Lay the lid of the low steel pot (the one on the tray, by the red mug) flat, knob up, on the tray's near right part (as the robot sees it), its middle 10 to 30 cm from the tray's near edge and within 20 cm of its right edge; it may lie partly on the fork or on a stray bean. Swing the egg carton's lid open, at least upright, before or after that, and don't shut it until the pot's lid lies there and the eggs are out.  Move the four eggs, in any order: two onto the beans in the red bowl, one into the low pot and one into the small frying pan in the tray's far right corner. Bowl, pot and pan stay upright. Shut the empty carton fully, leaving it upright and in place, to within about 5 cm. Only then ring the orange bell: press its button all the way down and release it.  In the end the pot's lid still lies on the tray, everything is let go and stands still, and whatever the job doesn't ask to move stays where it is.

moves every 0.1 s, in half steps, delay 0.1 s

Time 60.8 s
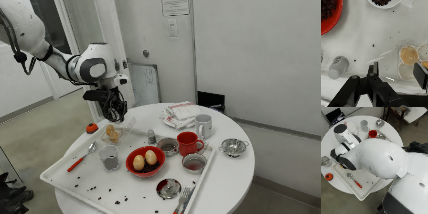C528 R430616447497600501406497534054e385491354

R449526569497464494500
R453528570497466494500
R453534570499464492500
R453540568499464492500
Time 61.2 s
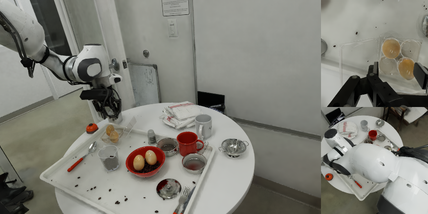C528 R421618456497600501402497517054e383496358

R457542564499468492500
R471536549497476494500
R480538538497478494500
R489540529499480494500
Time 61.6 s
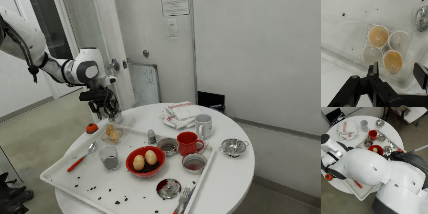C528 R413622464497600501400497503054e382503362

R491540525499482492500
R492540521499484492500
R492534519499486494500
R494530518499488494500
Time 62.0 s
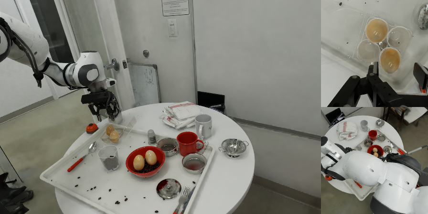C528 R412626467497600500400497494054e382508364

R494526516499490494500
R495526514499490494500
R495526512499490494500
R495524510499492494500
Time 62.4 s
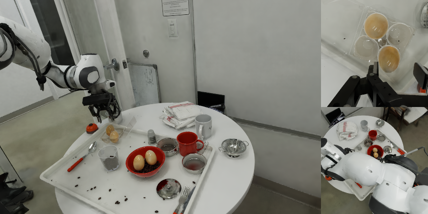C528 R410629469497600501401497490054e382511365

R497518506499494494500
R500514504499496494500
R500510504499496494500
R500508502499498494500
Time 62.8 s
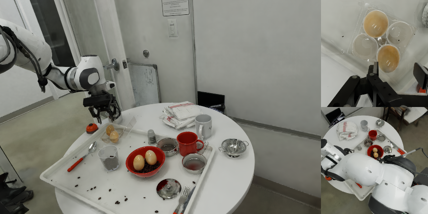C528 R410630470497600501401497488054e382513366

R500510502497498494500
R500510500497498494500
R498508502
R498504502
